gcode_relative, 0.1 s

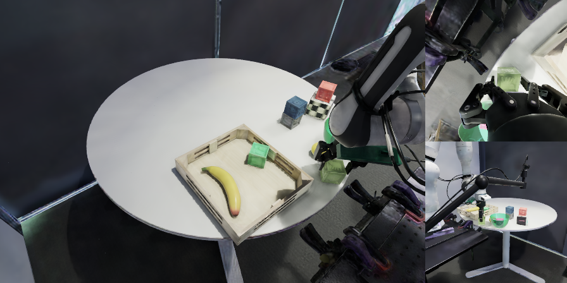R 355 -82 36, 0 0 -100, 75 66 0, 74. Camera 222 490 608, 56 -44 -71, -61 -79 1

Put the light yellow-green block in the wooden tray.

G91 G1 X0.0 Y0.0 Z0.0 A0.0 B0.0 C0.0 S70.2
